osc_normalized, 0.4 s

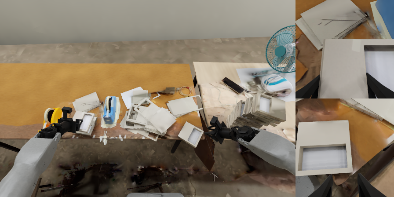R 477 -286 76, 40 52 -76, 80 -61 0, 35. L 536 491 87, 70 -12 -71, -17 -99 1, 59. Base. Head 0 56. Camera 159 61 887, 56 0 -83, 0 -100 0

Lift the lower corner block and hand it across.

[0.033, 0.033, -0.060, 0.000, -0.002, -0.002, 0.21, 0.018, 0.025, -0.065, 0.003, -0.007, 0.013, 0.58, 0.000, 0.000, 0.000, 0.000, 0.000]
